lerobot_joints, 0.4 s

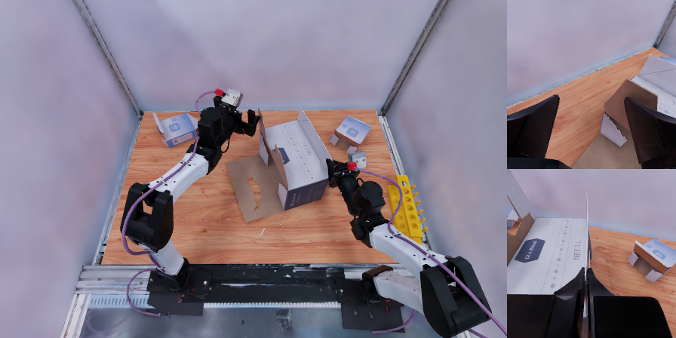R joints 22 66 23 47 2 0, 355 -170 219, 94 34 8, 34 -94 0, 2. L joints -19 96 70 24 9 1, 501 112 279, 89 -46 -4, -46 -89 0, 87. Camera -146 34 953, 53 5 -85, 6 -100 -2
{"right_j1.pos": 22.3, "right_j2.pos": 65.5, "right_j3.pos": 23.3, "right_j4.pos": 47.3, "right_j5.pos": 2.0, "right_j6.pos": -0.2, "right_grip.pos": 3, "left_j1.pos": -18.5, "left_j2.pos": 96.1, "left_j3.pos": 69.8, "left_j4.pos": 24.3, "left_j5.pos": 8.6, "left_j6.pos": 0.6, "left_grip.pos": 100}

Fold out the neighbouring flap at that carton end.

{"right_j1.pos": 23.1, "right_j2.pos": 65.6, "right_j3.pos": 23.1, "right_j4.pos": 48.1, "right_j5.pos": 3.1, "right_j6.pos": -0.4, "right_grip.pos": 0, "left_j1.pos": -19.7, "left_j2.pos": 96.8, "left_j3.pos": 72.0, "left_j4.pos": 21.4, "left_j5.pos": 9.6, "left_j6.pos": 1.0, "left_grip.pos": 100}
